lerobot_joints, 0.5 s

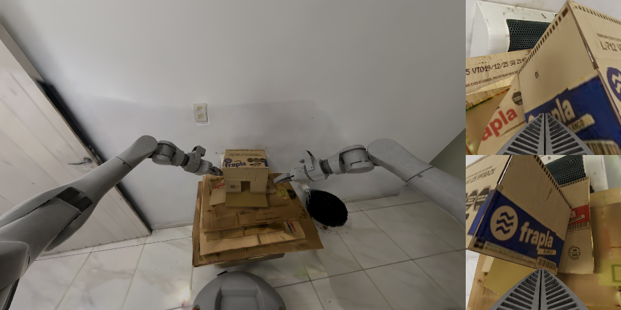R joints -31 -63 -17 -101 106 -64 -11, 545 -189 986, 39 56 -73, 25 -83 -50, 0. L joints 14 49 34 -90 -98 62 11, 610 101 972, 38 -59 -71, -31 -80 51, 0. Base. Camera 51 23 1504, 81 2 -58, 1 -100 -1
{"right_j1.pos": -31.3, "right_j2.pos": -63.5, "right_j3.pos": -16.8, "right_j4.pos": -101.1, "right_j5.pos": 105.7, "right_j6.pos": -63.9, "right_j7.pos": -11.0, "right_grip.pos": 0, "left_j1.pos": 13.7, "left_j2.pos": 49.4, "left_j3.pos": 34.5, "left_j4.pos": -90.1, "left_j5.pos": -97.7, "left_j6.pos": 61.5, "left_j7.pos": 10.8, "left_grip.pos": 0, "forward.pos": 0.0, "left.pos": 0.0, "turn_left.pos": 0.0}

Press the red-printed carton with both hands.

{"right_j1.pos": -19.0, "right_j2.pos": -56.0, "right_j3.pos": -25.5, "right_j4.pos": -92.2, "right_j5.pos": 99.2, "right_j6.pos": -64.7, "right_j7.pos": -11.2, "right_grip.pos": 0, "left_j1.pos": 12.8, "left_j2.pos": 50.2, "left_j3.pos": 35.6, "left_j4.pos": -90.1, "left_j5.pos": -98.2, "left_j6.pos": 60.7, "left_j7.pos": 10.5, "left_grip.pos": 0, "forward.pos": 0.0, "left.pos": 0.0, "turn_left.pos": 0.0}
